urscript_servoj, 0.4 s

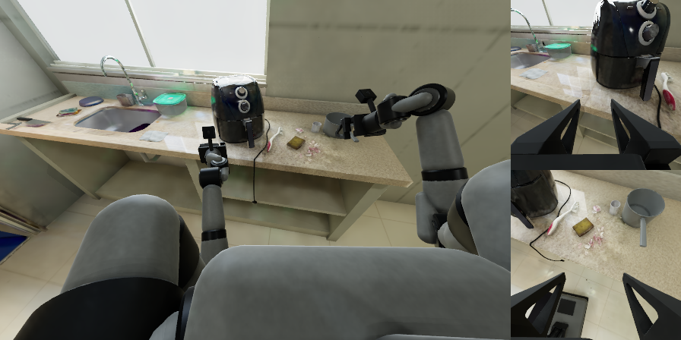R joints -16 33 15 -124 66 90 20, 566 -275 226, 65 12 -75, 19 -98 0, 90. L joints 16 -4 3 -127 -9 34 -1, 613 237 128, 97 16 -20, 16 -99 0, 49. Torso joints 704. Base. Camera 62 62 541, 70 0 -71, 1 -100 1
servoj([-0.2863, 0.5844, 0.2642, -2.1573, 1.1439, 1.5655, 0.3437]) # right
rq_move(1) # right
servoj([0.2800, -0.0746, 0.0514, -2.2132, -0.1492, 0.5905, -0.0142]) # left
rq_move(115) # left
set_torso([0.704])
set_base([0.000, 0.000, 0.0000])

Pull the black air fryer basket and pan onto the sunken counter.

rq_move(2) # right
rq_move(114) # left
set_base([0.007, -0.018, 0.0092])
